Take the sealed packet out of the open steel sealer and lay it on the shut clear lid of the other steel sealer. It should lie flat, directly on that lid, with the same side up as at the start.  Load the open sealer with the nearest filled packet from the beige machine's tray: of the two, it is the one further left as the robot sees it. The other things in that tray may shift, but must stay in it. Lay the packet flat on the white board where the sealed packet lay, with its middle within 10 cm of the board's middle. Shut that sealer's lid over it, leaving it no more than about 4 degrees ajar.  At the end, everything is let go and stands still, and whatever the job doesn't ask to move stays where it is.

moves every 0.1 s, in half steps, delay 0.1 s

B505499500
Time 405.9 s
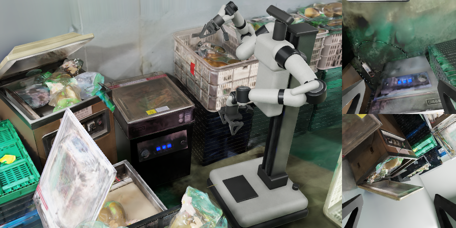C534 R534687719426561472502459409089e611716782 L564761616497600500534501406089e639685577

B510498501
B515498502
B518497502
B519497502
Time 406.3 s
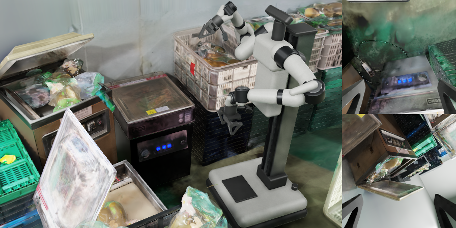C534 R532687718426561471502459409089e609716782 L563761615497600500534501406089e637685577

B519496502
B519496503
B519496503
B519496503
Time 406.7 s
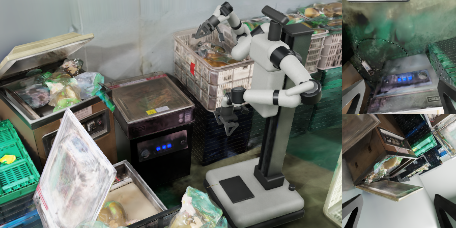C534 R527687716426561471502459409089e603716780 L558761614497600500534501406089e632685576

B519496502
B519496502
B519496502
B519496503
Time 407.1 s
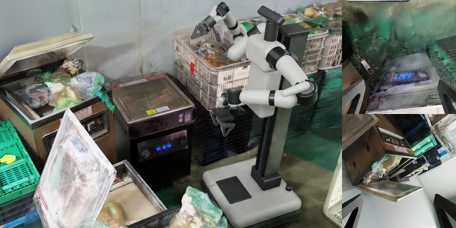C534 R522687715426561471503459409089e598716780 L554761613497600500535501406089e628685575

B519496503
B519496503
B519496503
B519496502
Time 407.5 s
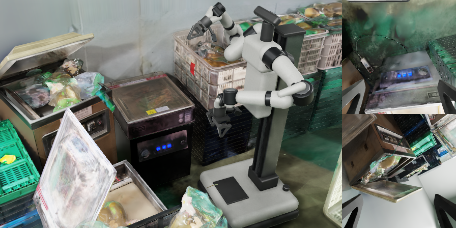C534 R517687714427561470503459409089e593716778 L549761611497600500535501406089e624685574

B519496502
B519497503
B519497503
B519497503
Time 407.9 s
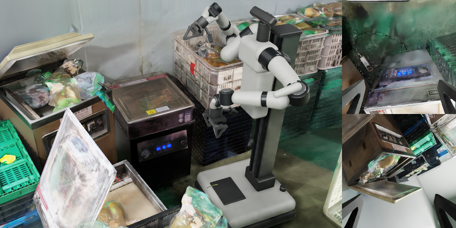C534 R512687712427561470504459409089e588716777 L545761610497600500536501407089e620685573

B519496502
B519496502
B519496502
B519496503
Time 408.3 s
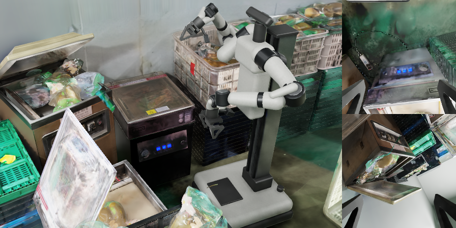C534 R507687711427561469504459409089e582716776 L541761609497600500536501407089e616685572

B519496503
B519496503
B519496503
B519496502
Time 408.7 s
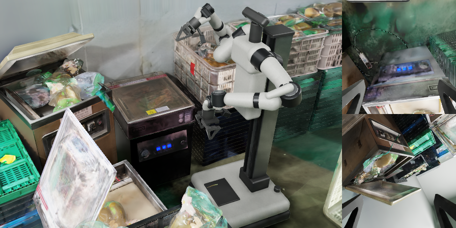C534 R502687709427561469505459409089e577716775 L536761607497600500537501407089e612685571

B519496502
B518496502
B518496503
B518496503
